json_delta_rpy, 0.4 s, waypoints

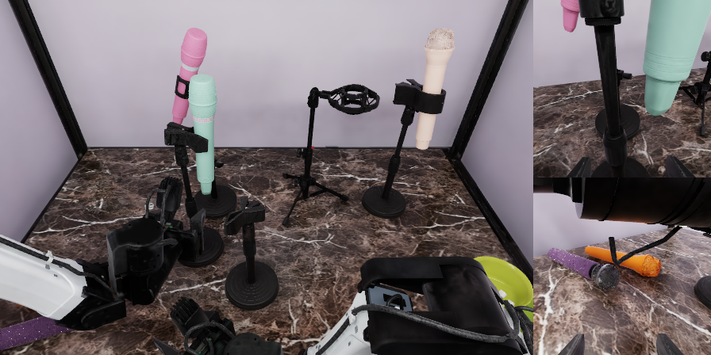R 119 143 79, 54 83 -11, 84 -55 -1, 55. L 309 144 159, 97 -18 -15, -19 -98 -2, 56. Camera -171 -21 648, 77 2 -64, 2 -100 -1

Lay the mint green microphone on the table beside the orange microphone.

{"right": {"position": {"x": -0.1, "y": 0.0, "z": 0.0}, "rotation": {"roll": 0.1, "pitch": 0.0, "yaw": 0.1}, "grip": 0.60}, "left": {"position": {"x": -21.1, "y": 7.4, "z": 54.3}, "rotation": {"roll": 4.7, "pitch": -2.0, "yaw": -2.4}, "grip": 0.67}}
